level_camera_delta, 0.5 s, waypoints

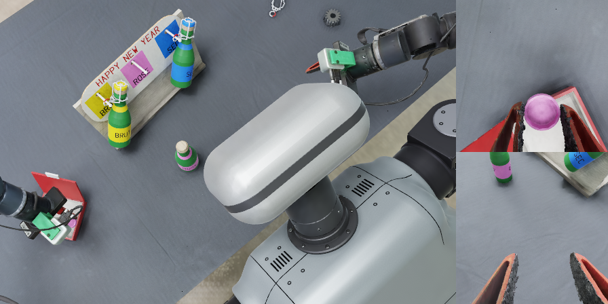R 189 860 369, -75 65 -8, -13 -3 99, 39. L -364 983 80, 39 90 -20, -63 11 -77, 27. Camera 1064, 0 97 24, 100 0 0

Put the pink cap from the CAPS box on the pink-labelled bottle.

R460495490504482526499 L580430530486450459473
